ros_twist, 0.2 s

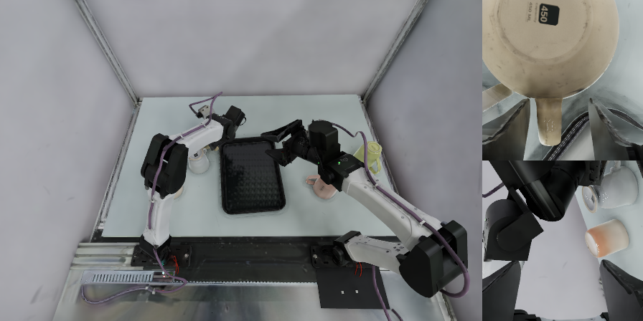R 302 -56 252, 67 63 -40, -33 -24 -91, 62. L 449 150 62, 54 49 -69, 69 -73 2, 44. Camera -119 12 854, 51 2 -86, 1 -100 -2

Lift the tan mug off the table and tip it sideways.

right_twist: {linear: {x: 0.000, y: 0.000, z: 0.000}, angular: {x: 0.00, y: 0.00, z: 0.00}}
right_gripper: {position: 0.062}
left_twist: {linear: {x: -0.002, y: 0.000, z: -0.004}, angular: {x: 0.02, y: 0.02, z: -0.01}}
left_gripper: {position: 0.043}
